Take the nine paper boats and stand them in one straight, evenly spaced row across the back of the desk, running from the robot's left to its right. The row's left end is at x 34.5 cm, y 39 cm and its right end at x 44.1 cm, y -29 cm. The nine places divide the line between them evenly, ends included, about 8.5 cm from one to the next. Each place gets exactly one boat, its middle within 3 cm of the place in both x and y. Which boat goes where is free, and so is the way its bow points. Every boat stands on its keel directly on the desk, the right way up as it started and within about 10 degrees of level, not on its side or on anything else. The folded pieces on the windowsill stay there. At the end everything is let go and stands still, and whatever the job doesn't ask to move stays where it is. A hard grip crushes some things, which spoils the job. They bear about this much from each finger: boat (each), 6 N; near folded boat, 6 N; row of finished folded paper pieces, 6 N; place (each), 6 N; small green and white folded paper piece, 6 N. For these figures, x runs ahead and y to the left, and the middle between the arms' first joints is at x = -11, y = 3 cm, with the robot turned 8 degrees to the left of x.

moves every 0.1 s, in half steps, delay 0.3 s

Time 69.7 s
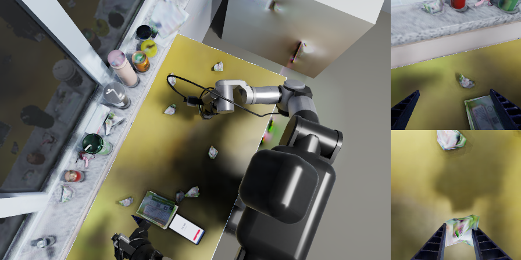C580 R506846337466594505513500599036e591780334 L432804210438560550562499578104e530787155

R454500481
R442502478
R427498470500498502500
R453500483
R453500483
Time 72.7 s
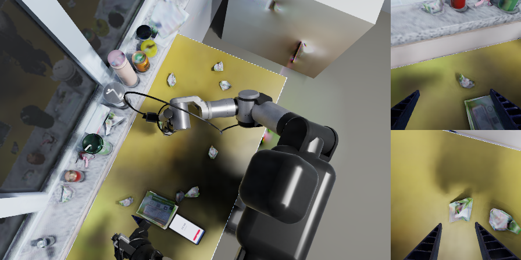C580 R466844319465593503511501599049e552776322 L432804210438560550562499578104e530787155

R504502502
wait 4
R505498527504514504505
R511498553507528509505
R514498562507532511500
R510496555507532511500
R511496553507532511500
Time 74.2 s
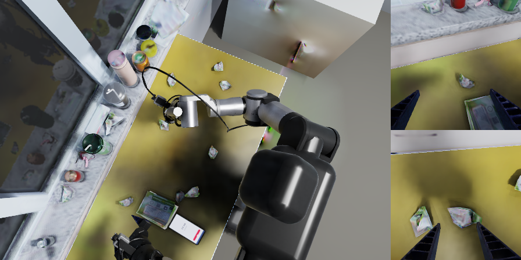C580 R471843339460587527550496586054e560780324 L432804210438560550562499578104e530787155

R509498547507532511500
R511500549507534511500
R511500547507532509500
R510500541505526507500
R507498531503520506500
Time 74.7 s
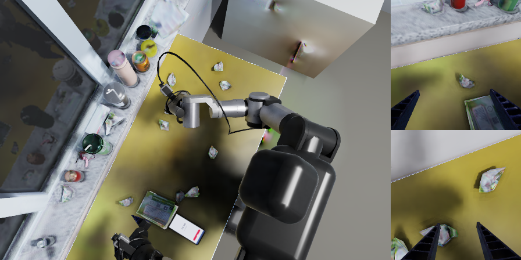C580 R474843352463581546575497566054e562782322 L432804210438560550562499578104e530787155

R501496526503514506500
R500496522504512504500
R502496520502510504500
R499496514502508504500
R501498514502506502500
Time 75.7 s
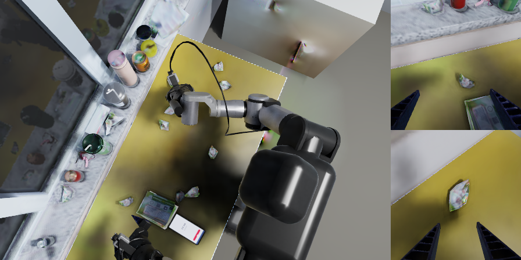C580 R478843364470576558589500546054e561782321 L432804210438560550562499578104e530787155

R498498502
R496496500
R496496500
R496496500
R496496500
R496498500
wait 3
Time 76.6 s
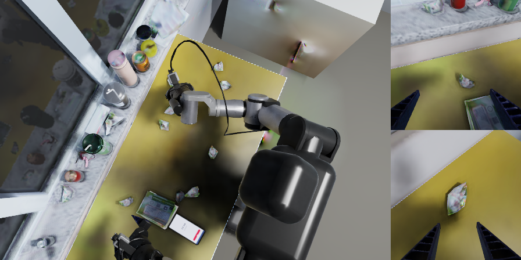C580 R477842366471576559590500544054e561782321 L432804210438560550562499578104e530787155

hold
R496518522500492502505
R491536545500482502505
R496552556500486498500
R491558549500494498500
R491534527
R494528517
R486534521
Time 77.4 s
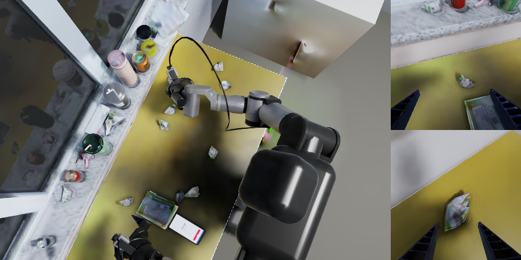C580 R474851375464575556585501553058e560780323 L432804210438560550562499578104e530787155

R490530519
R495522514
R498512504500500498495
R502504500500500498495
R502502498500500498495
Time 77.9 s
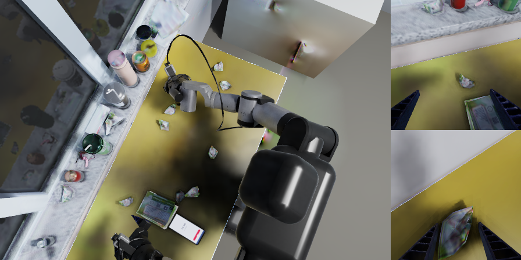C580 R471857380464575556585501553057e552776322 L432804210438560550562499578104e530787155

R502502500500500500495
R500502500500498500495
R500502498500498500495
R504502500500500498495
R504502500500500500495
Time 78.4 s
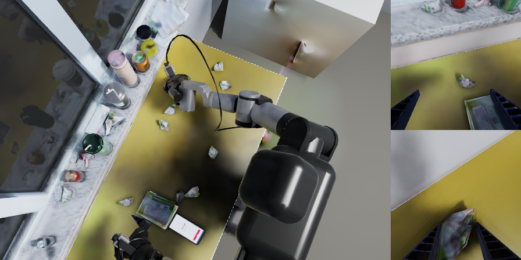C580 R470858380464575556585501553049e551776322 L432804210438560550562499578104e530787155

R502500500500500500495
R500500500500500500495
R500500500500500500495
R498500500500500500495
hold
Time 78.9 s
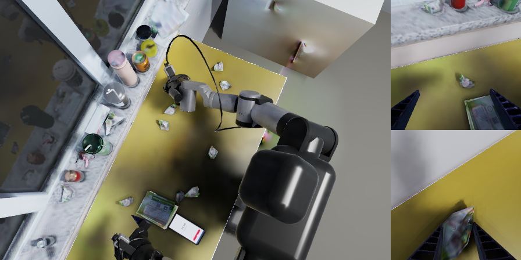C580 R471858380465575556585500553040e551776322 L432804210438560550562499578104e530787155

hold
hold
hold
hold
hold
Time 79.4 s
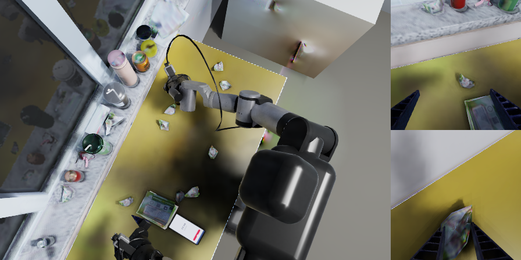C580 R471858380465575556585500553037e551776322 L432804210438560550562499578104e530787155

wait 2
R500500500500500500495
R500500500500500500495
R500500500500500500495
R500500500500500500509
hold
R500494500
R500488500
R504470502
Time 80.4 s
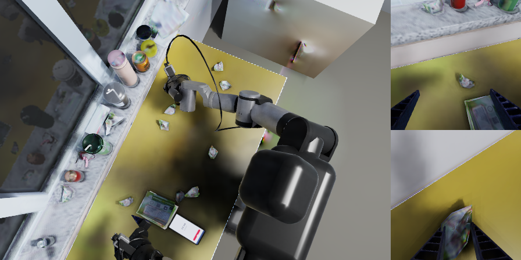C580 R471858380465575556585500553037e552776322 L432804210438560550562499578104e530787155

R508456505
R502446504
R502446502
R502470502
R502492504
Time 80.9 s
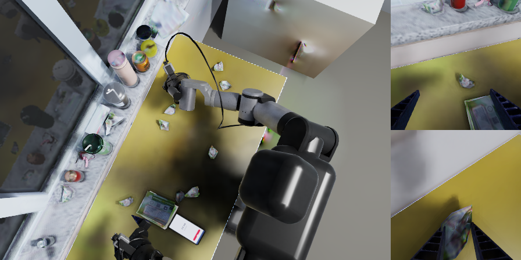C580 R471849379465575556584500554037e554776324 L432804210438560550562499578104e530787155

R506502503
R506502503
R506502503
R506502505
R504500504
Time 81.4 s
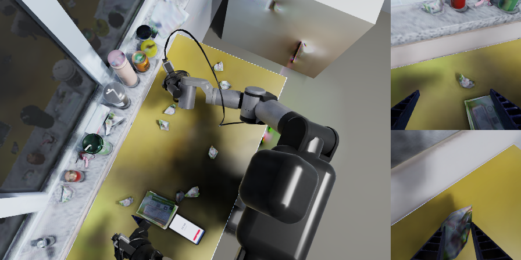C580 R470845379464575556584500554037e556776326 L432804210438560550562499578103e530787155

hold
hold
hold
hold
R513500473500508500500
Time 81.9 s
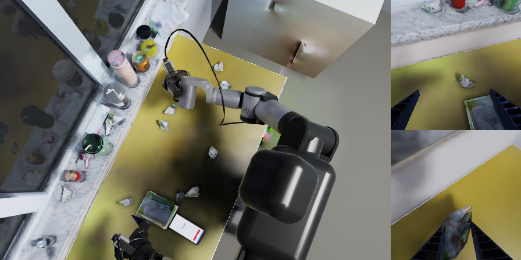C580 R472845379466575557585500552037e557778325 L432804210438560550562499578103e530787155

R526500446500514500500
R515502451498508500500
R515510455500508500500
R524516446500514500500
R523522436498512500500
R512536461500506500500
R509554475
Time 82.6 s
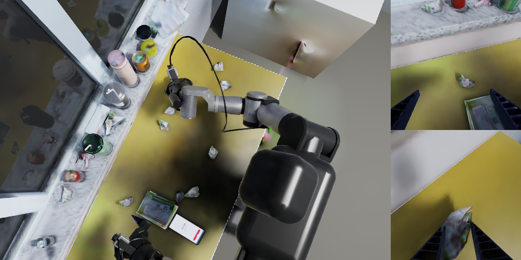C580 R478848367473576560591500541037e559782321 L432804210438560550562499578103e530787155

R510552485
R503536492
R498516498502500500521
R494502497502500502521
R492498497500498502512e499496508
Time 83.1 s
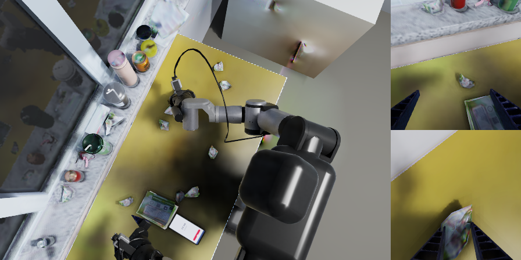C580 R481858363475576560592500539041e560784316 L432804210438560550562499578103e530787155

R494498497e499496508
R494496499
R494496497
R496496500
R501486490
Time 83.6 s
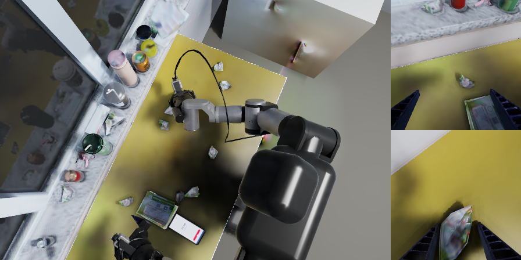C580 R480858362474576560592500540057e560784317 L432804210438560550562499578103e530787155

R508474481
R515464467
R520458462
R518452460
R518452460e519502510
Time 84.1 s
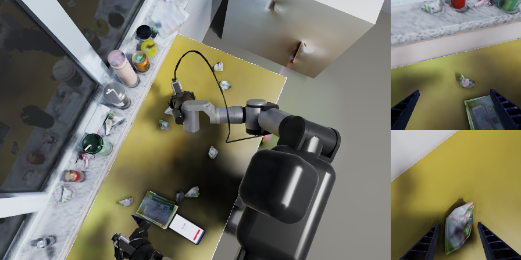C580 R481853359474576560592500539057e562785317 L432804210438560550562499578103e530787155

R510472477e509498511
R503494490
R506504499
R506504499
R504504498
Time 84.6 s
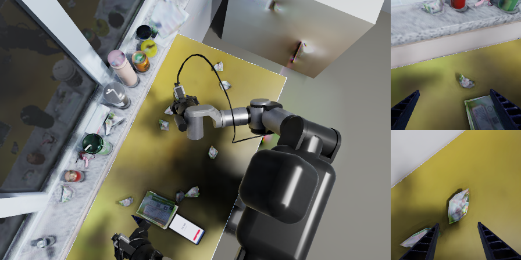C580 R484844352473575560592501540057e565786317 L432804210438560550562499578103e530787155

R504504498
R504504500
hold
hold
hold
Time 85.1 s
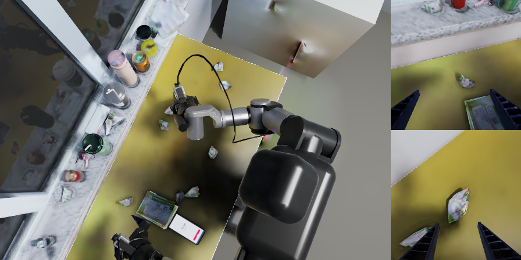C580 R484844351473575560592501540057e567786318 L432804210438560550562499578103e530787155

hold
R527500507498498498495
R555498516496496498495
R568496523492494495500
R566494523492492495500
R556494522494494497500
R558496518492494497500
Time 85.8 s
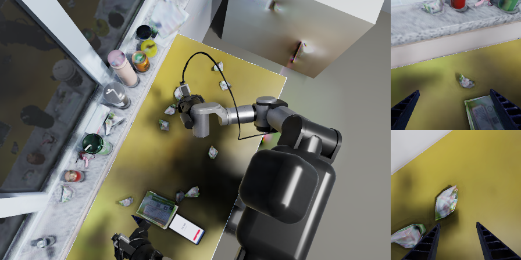C580 R495844354474579556590499544053e576786322 L432804210438560550562499578103e530787155

R562494520492492497500
R560494522492494497500
R560494520492494497500
R564494523492492495500
R560496522492492495500
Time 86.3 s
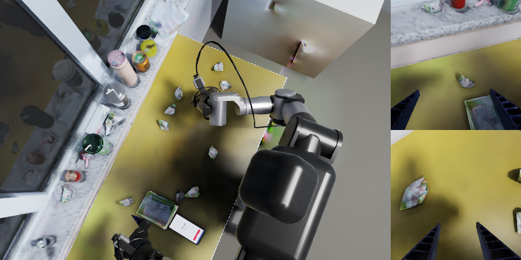C580 R510844358473583549587499549053e591784328 L432804210438560550562499578103e530787155

R558494522494494497500
R560492522494494497500
R558494522494494495500
R533494515
R527496511498498500500
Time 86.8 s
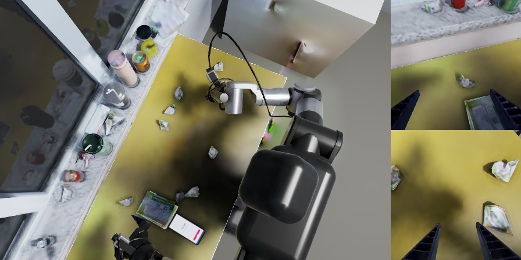C580 R527843364474588540583500555053e606778333 L432804210438560550562499578103e530787155

R527496509496496500500
R529496513
R519496510498498500500
R517496508
R513496509
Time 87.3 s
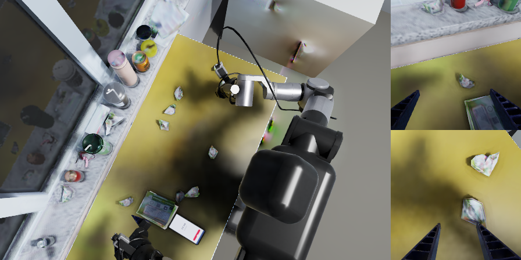C580 R534843366474589537582500557053e614773334 L432804210438560550562499578103e530787155

R511496507
R510496505500498500500
R511496507
R509498507498498500500
R506498505
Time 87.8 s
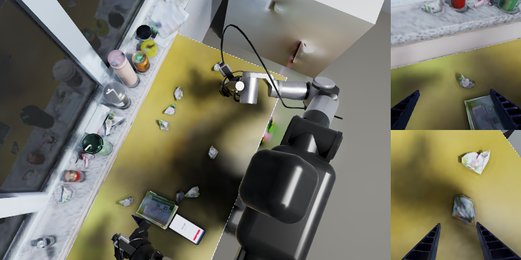C580 R539843367474590536581500558053e617771334 L432804210438560550562499578103e530787155

R502496504
hold
R498498502
R498498504
R498498504
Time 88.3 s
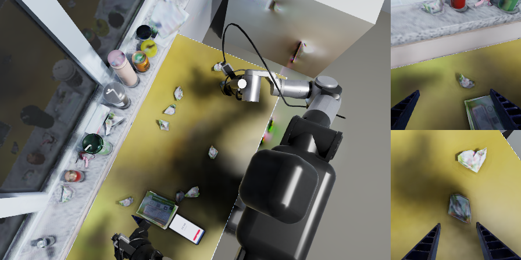C580 R540843368474590535581500559053e618770334 L432804210438560550562499578103e530787155

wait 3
R493520509
R488542519
R488554519
R486554519
R488546515
R491540511
R493528507
R496520504
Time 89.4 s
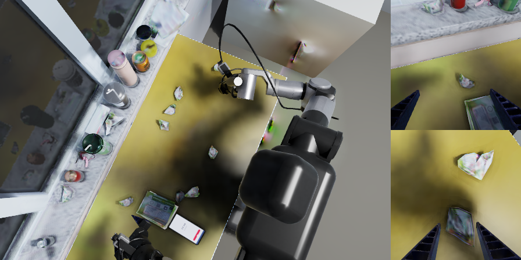C580 R536854373474590535581501559053e614773334 L432804210438560550562499578103e530787155

R498510502502498500495
R500506500500498500495
R500504496500500500495
R502502496500500498495
R500502496500500498495
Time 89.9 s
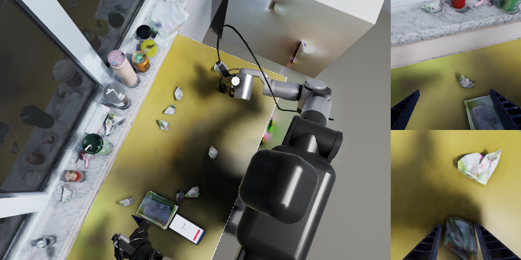C580 R535858375474590535581501559048e611775333 L432804210438560550562499578103e530787155

R500502496500500500495
R500502498500500500495
R502502498500500500495
R502502500500500500495
R502502500500500500495
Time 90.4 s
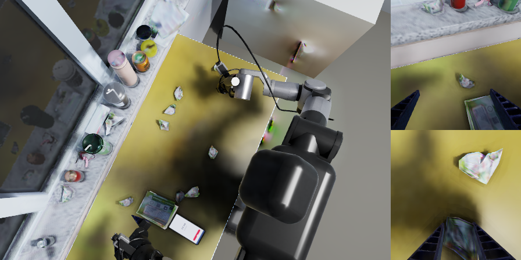C580 R535858374474590535581500559040e611775333 L432804210438560550562499578103e530787155

R502500500500500500495
R502500500500500500495
R500500500500500500495
R500500500500500500495
R500500500500500500495
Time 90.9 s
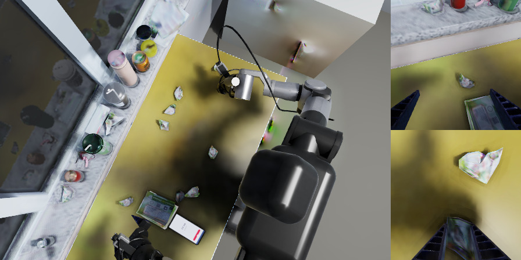C580 R535858374474590535581500559034e611775333 L432804210438560550562499578103e530787155

R500494500500500500509
R500488500
R500468502
R498450502
R498442504
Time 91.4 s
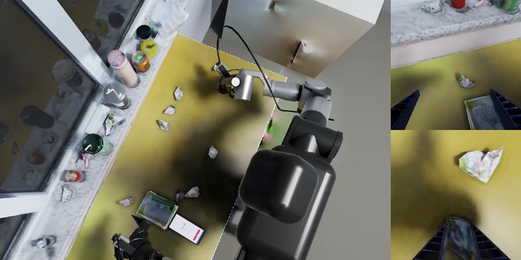C580 R535857374474590535580500560034e612774334 L432804210438560550562499578103e530787155

R498444502
R498466502
R498488500
hold
hold
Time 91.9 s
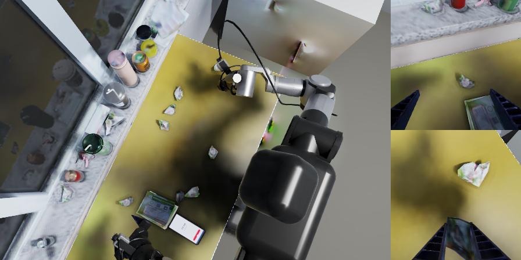C580 R535846374474590535580500559034e612771336 L432804210438560550562499578103e530787155

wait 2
R471498505500502500500
R443500510500504500500
R421498510500504502500
R425500510500506500500
R433500509
R433500509500506500500
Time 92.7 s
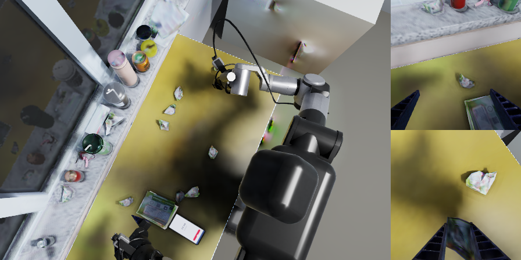C580 R525846376475590536582500557034e603773338 L432804210438560550562499578103e530787155

R429500511500508500500
R425498508
R429498509500504500500
R429500511500506500500
R429498511500506500500
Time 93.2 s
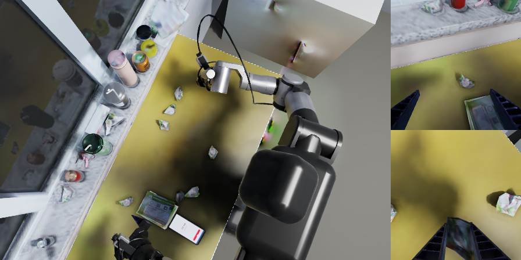C580 R509846378477590537585501552034e585775338 L432804210438560550562499578103e530787155

R431512509
R431522509500504500500
R449524507
R469532505
R481550504
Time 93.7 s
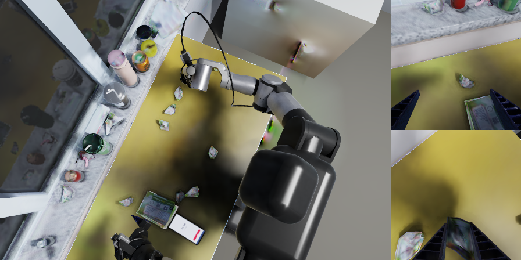C580 R490849381479590537588501548034e566773335 L432804210438560550562499578103e530787155

R492546499
R498530500
R498512500502500498519
R496502498502500498519
R496498500500498500511
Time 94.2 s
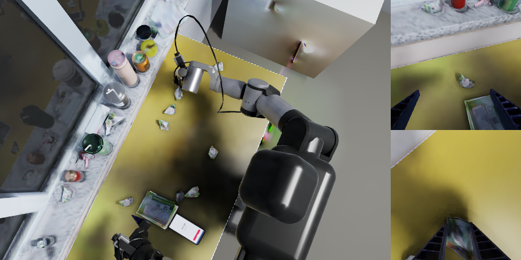C580 R487858382479590537588501547034e556772332 L432804210438560550562499578103e530787155

hold
hold
hold
hold
R503476490
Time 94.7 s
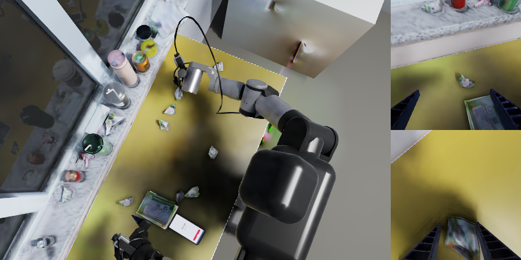C580 R487858382480590538588500548052e557772332 L432804210438560550562499578103e530787155

R508454481
R513438473
R517428470
R508454481
R501486492
R504504496
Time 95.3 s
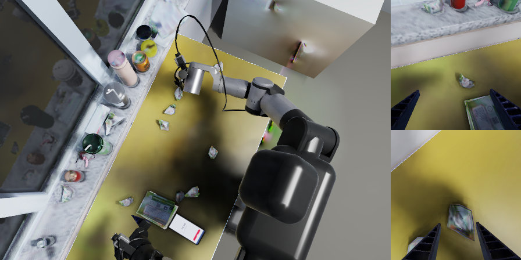C580 R490846377480590538588500547052e562773334 L432804210438560550562499578103e530787155

R504504498
hold
hold
hold
hold
hold
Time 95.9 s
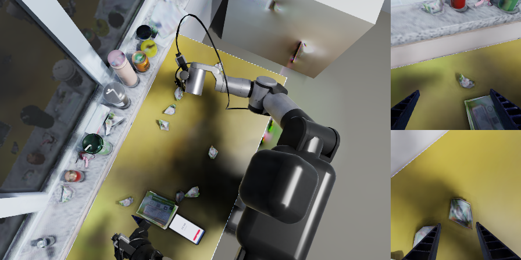C580 R490844376479590538588500548052e566774336 L432804210438560550562499578103e530787155

R527498511500490500500
R554498522500480500500
R548500521502486500500
R545498517502482500500
R552496519500472500500
R554498526500478500500
R550498521500476500500
